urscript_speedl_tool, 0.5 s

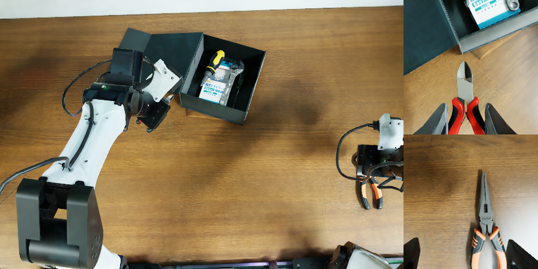R 392 829 253, 0 94 33, 100 2 -8, 67. L -101 791 378, 32 88 35, 75 -1 -66, 29. Camera 924, 0 93 36, 100 0 0

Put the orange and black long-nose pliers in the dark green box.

speedl(in_tool([-0.057, 0.050, 0.023, -0.01, -0.02, -0.08]), a=5) # right
rq_move(88) # right
speedl(in_tool([0.000, 0.000, 0.000, 0.00, 0.00, 0.00]), a=5) # left
rq_move(255) # left
